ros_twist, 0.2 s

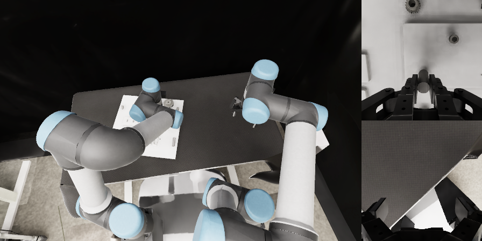R 323 -254 306, -2 0 -100, -68 -73 1, 85. L 513 126 71, 0 1 -100, -23 -97 0, 15. Camera -118 43 1085, 51 -3 -86, -10 -99 -2

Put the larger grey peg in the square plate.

right_twist: {linear: {x: 0.000, y: 0.000, z: 0.000}, angular: {x: 0.00, y: 0.00, z: 0.00}}
right_gripper: {position: 0.085}
left_twist: {linear: {x: -0.016, y: 0.029, z: 0.062}, angular: {x: 0.00, y: 0.00, z: 0.00}}
left_gripper: {position: 0.000}
